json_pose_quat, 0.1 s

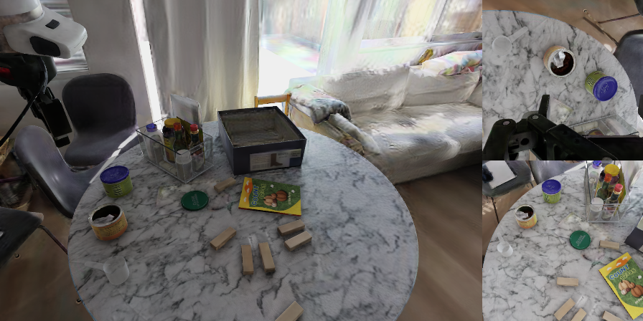R 388 21 354, 6 28 -96, 13 95 29, 90. Camera 235 -503 592, 67 46 -58, 57 -82 1
{"arm": {"position": [0.388, 0.021, 0.354], "rotation": [0.019, 0.071, 0.987, 0.145], "gripper": 0.090}}

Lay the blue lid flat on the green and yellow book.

{"arm": {"position": [0.393, 0.027, 0.345], "rotation": [0.019, 0.069, 0.987, 0.144]}}
